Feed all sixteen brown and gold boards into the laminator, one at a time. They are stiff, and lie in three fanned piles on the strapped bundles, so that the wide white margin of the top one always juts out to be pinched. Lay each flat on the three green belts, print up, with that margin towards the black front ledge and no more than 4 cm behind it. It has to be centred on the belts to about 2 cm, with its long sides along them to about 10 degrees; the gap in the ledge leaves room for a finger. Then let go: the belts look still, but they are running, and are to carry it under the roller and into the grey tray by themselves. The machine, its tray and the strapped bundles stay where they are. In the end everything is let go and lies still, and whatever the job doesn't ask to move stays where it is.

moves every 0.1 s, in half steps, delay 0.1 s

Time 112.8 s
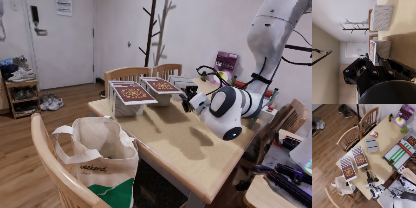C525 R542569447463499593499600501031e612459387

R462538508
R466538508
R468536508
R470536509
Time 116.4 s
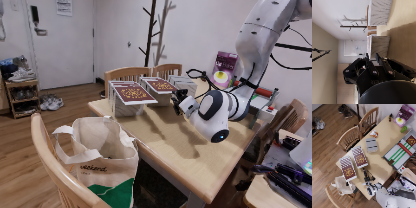C525 R534575448462500592501600500031e607465388

hold
hold
hold
hold
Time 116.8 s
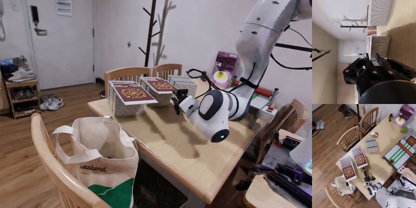C525 R534575448462500593501600500031e607465388

R493500516
R484500533
R480498545
R472498549
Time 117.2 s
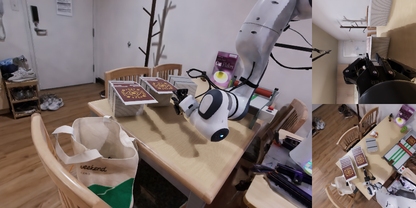C525 R535575451464501593501600500031e607465388

R470500535
R473502519502494500500
R476504507502494500500
R478504501502494498500
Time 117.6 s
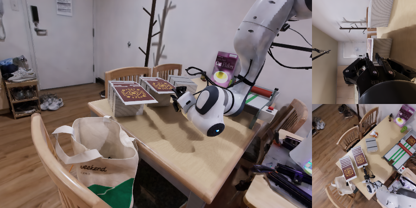C525 R534575455464501593500600499031e607465390

R478504501504494498500
R478504501504494500500
R482504503502494500469
R488506503502496500469
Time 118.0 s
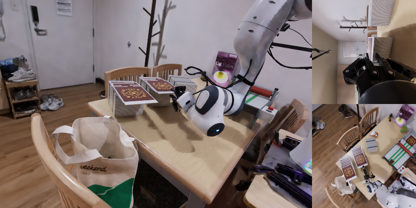C525 R532574455463501593501600499030e607465390

R494508504502498498472
R496508502500500500482
R498504500500500500491
hold
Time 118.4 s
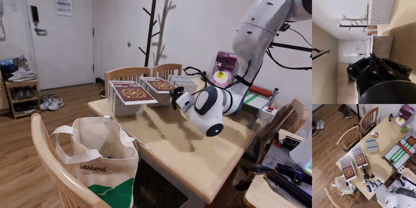C525 R531575456462500592501600500004e607466390

hold
hold
hold
hold
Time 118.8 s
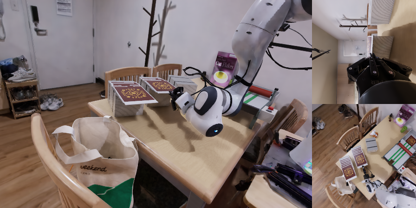C525 R531575456462500592501600500004e606466391

hold
hold
hold
hold
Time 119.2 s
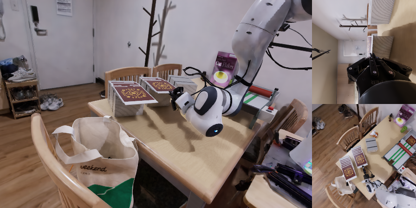C525 R531575456462500592501600500004e606466391

R502490498
R502480498
R504466492
R507452484
